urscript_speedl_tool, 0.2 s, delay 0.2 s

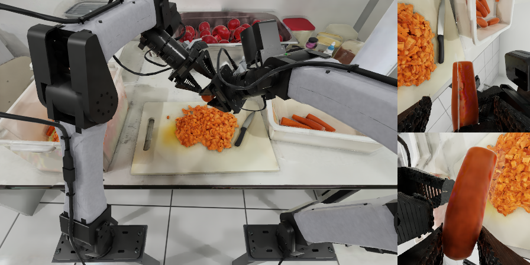R 25 360 396, -64 65 42, 60 76 -27, 34. L 24 349 436, 74 63 -21, 60 -77 -21, 67. Camera 562, 1 79 61, 100 -1 0

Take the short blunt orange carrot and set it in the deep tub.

speedl(in_tool([0.000, 0.000, 0.000, 0.00, 0.00, 0.00]), a=5) # right
rq_move(255) # right
speedl(in_tool([0.000, 0.000, 0.000, 0.00, -0.01, -0.04]), a=5) # left
rq_move(71) # left
